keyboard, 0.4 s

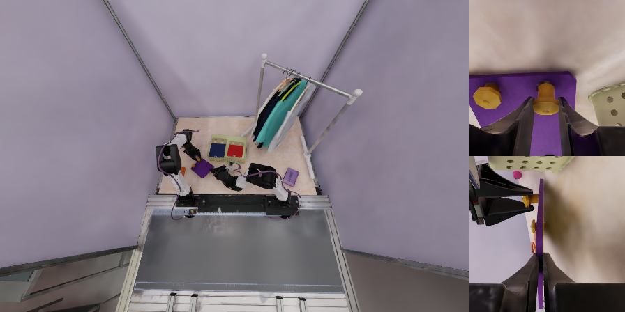R -189 908 378, -57 30 76, 24 95 -20, 6. L -304 925 473, 8 100 -5, 68 -2 73, 24. Camera 962, -3 88 47, 100 3 0

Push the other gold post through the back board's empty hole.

R> x6 L> d7 s7 x16
